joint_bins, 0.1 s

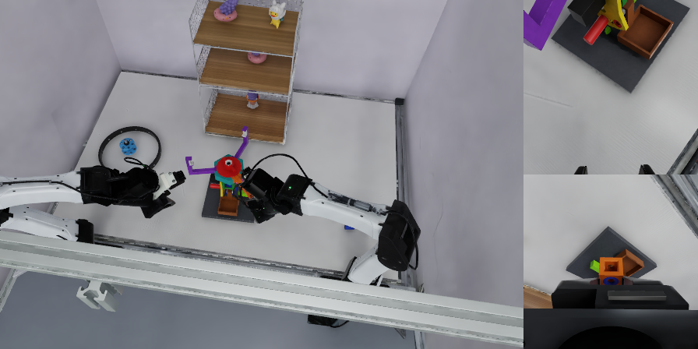R joints 69 80 68 -51 12 23, 152 -99 178, 35 33 -88, -69 73 0, 22. L joints -69 59 48 -44 -14 -10, 140 160 169, 44 -41 -80, -79 -59 -13, 30. Camera -390 -180 1202, 53 7 -84, 15 -99 1

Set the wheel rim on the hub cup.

133 133 134 124 133 140 0 141 133 134 120 130 142 78
